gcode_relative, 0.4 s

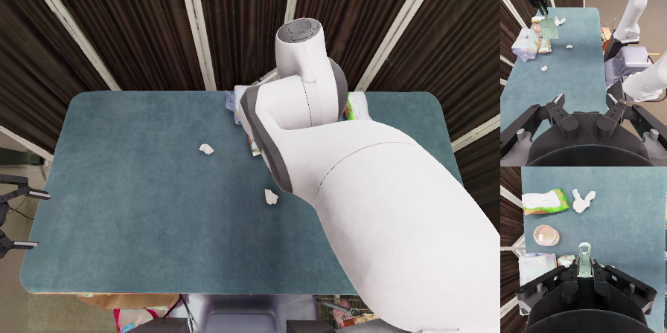R 596 -179 209, -2 -21 -98, -100 1 1, 20. L 325 378 319, 1 -56 -83, -100 -3 0, 85. Camera 234 -36 850, 37 0 -93, 2 -100 0

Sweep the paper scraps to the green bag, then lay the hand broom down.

T1 G91 G1 X1.9 Y52.4 Z-4.1 A0.0 B0.0 C-7.3 S0.0
